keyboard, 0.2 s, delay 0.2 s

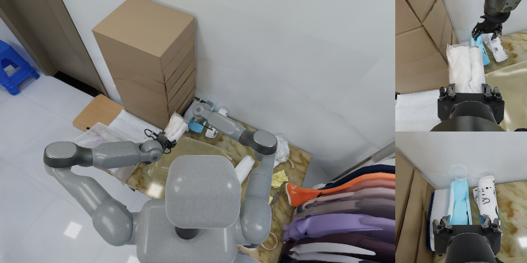R 68 1226 814, 6 86 51, 86 21 -46, 76. L -128 1156 628, 20 70 69, 83 25 -50, 65. Camera 1359, 2 87 50, 100 -2 0

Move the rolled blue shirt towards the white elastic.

R> a4 f3 w4 i1 L> d1 x41
